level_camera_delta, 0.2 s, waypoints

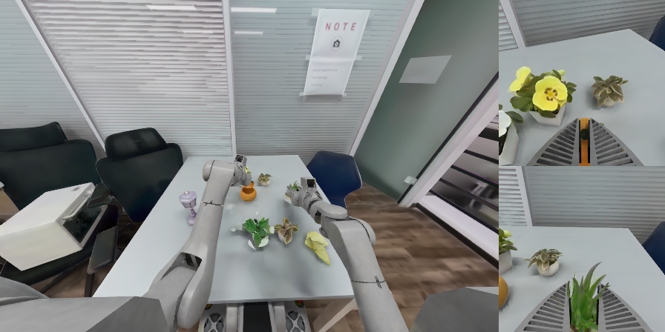R 223 496 571, -5 42 91, 100 0 6, 36. L -10 483 639, 24 63 74, 95 0 -31, 10. Base. Camera 632, 0 53 85, 100 0 0

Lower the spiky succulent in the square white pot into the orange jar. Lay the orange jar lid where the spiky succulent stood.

R498497525500489501490 L520502495499500500490 B500500500
